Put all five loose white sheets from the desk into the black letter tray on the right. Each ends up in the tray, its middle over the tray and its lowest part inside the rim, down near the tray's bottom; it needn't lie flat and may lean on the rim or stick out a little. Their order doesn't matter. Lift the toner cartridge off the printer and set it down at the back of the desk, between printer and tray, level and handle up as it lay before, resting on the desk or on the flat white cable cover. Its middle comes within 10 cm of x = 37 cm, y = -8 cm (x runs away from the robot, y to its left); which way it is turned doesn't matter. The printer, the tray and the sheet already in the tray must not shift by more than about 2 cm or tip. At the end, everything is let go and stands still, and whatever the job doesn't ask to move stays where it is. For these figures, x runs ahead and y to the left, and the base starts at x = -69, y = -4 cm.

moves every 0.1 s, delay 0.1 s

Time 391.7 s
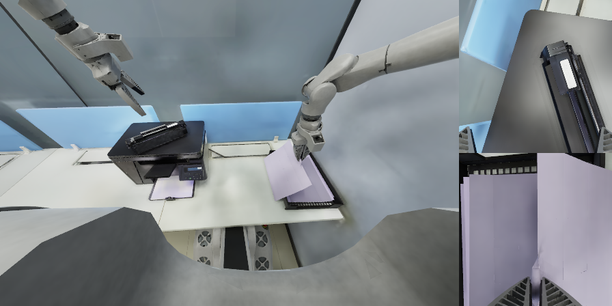C547 R589626353523597500403523499008e613508299 L406569377513595528529523407119e383487268 E500547

R527519498499501498493
R529522498499501498493
R527521498
R525522497500500498493
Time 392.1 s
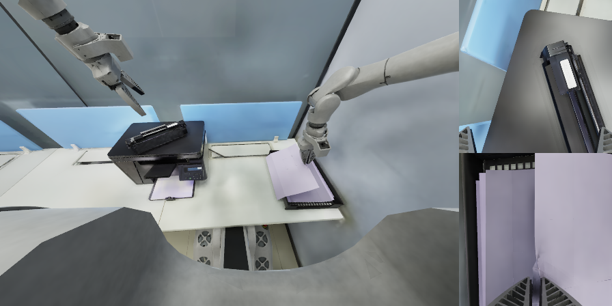C547 R600633354526596500404526500008e615512297 L406569377513595528529523407119e383487268 E500547

R526523498
R523523498499500498493
R515515497
R512512497
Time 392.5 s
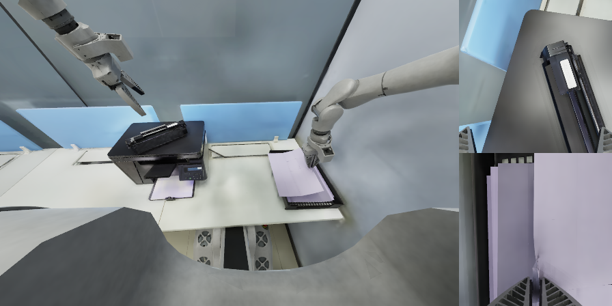C547 R609641354529596500404529500008e616517297 L406569377513595528529523407119e383487268 E500547

R512512499500500499493
R513512498
R510510498
R509508498500500499493
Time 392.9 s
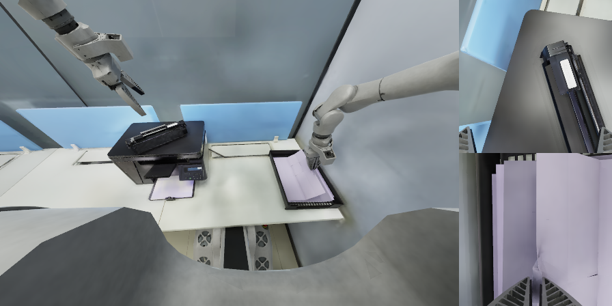C547 R613645353530596500404530500008e616519297 L406569377513595528529523407119e383487268 E500547

R507507499
R506506500
R505506500
R505505499
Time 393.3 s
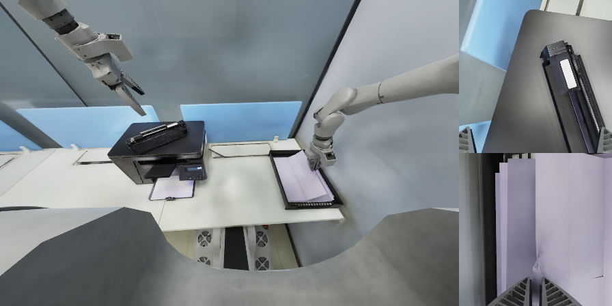C547 R616647353530595500405530500008e616520297 L406569377513595528529523407119e383487268 E500547

R505505499500500499493
R505505499
R504504500
R503502500
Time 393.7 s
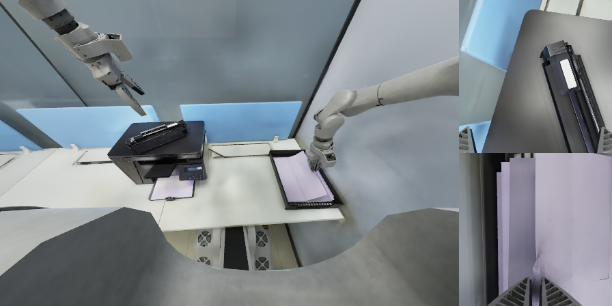C547 R617648353531595500405531500008e616521297 L406569377513595528529523407119e383487268 E500547

R502501500
hold
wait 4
R500501500500500500529
R500500500500500500529
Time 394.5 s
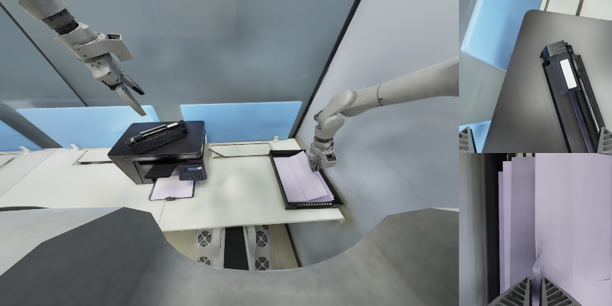C547 R617649353531595500405531500010e616521297 L406569377513595528529523407119e383487268 E500547

R500495500500500500522
R500491500
R493472500
R485455500
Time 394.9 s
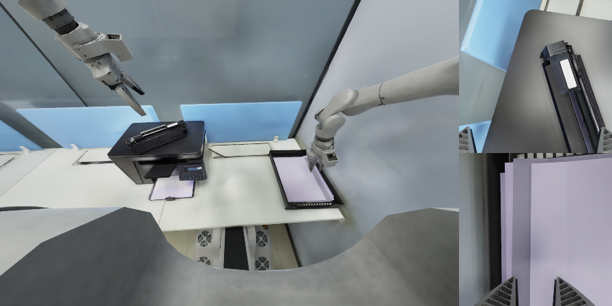C547 R617646352531595500405531500034e617519296 L406569377513595528529523407119e383487268 E500547

R475447502
R470447502
R481467503
R494486504
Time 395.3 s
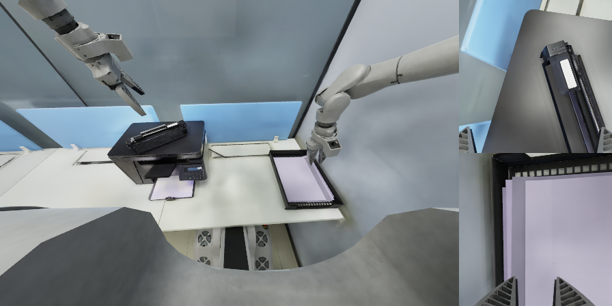C547 R608629352531595499405531500034e617511294 L406569377513595528529523407119e383487268 E500547

R499496501
R499498500
R499498500
R499498500
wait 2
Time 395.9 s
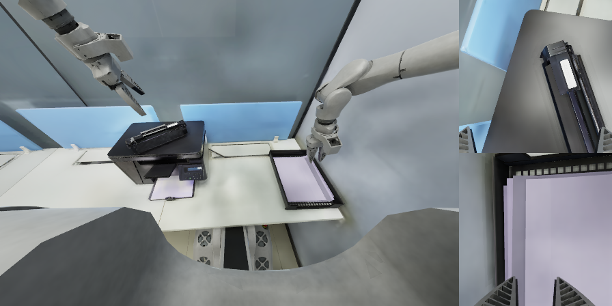C547 R608627352531595500405531500034e617509294 L406569377513595528529523407119e383488268 E500547

L503513492498495495500
L506525484496490490500
L505522486496492492500
L505523486496491491500
